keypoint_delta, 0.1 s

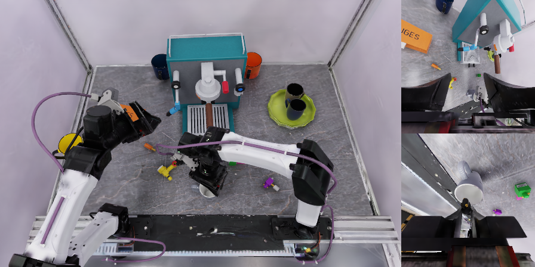R 29 841 265, -9 98 -16, 49 18 85, 20. L -186 698 430, 35 47 81, 82 -58 -2, 84. Camera 952, -2 87 49, 100 2 0

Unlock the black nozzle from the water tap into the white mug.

R501500500494499489507503512 L500500500500500500500500500
